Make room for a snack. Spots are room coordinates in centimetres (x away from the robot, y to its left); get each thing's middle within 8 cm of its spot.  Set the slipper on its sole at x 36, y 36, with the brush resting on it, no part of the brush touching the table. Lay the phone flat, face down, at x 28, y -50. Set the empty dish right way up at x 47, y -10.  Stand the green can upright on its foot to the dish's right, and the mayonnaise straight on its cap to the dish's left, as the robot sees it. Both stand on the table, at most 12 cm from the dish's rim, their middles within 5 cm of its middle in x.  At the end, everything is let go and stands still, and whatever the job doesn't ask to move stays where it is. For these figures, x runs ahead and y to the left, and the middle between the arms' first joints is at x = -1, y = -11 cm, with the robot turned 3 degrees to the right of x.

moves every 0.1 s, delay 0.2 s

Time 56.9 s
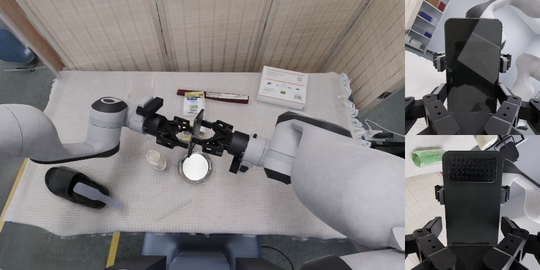C566 R491654324407500536468450419085e545554234 L491661319593500463468450419072e397580261

hold
hold
hold
hold
hold
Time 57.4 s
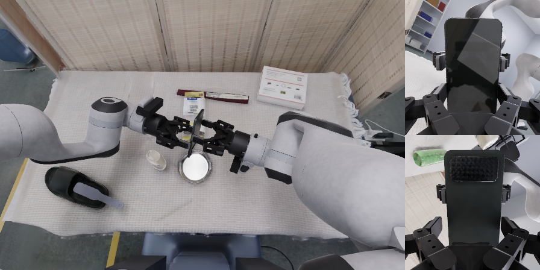C566 R491654324407500537468450419085e546554234 L491661319593500463468450419072e397580261

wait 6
R499498498500500501460
R497498498500500501460
R497498498500500501460
R499498499500501501460
R499498499500501501460
R499498499500501501460
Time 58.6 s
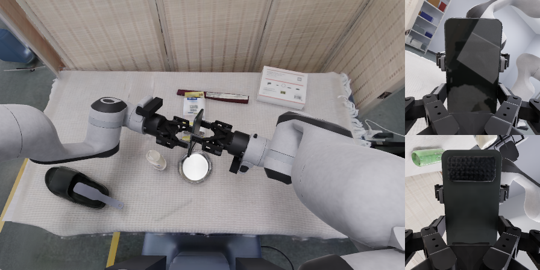C566 R491654324407500536468450419072e546554234 L491662319593500464469450419072e397580261

R499498499 L500500499499501500514
R499498499 L500500500499501500513
R499498499 L500500500499501500513
L499501500499500500507
R507498497 L493502503
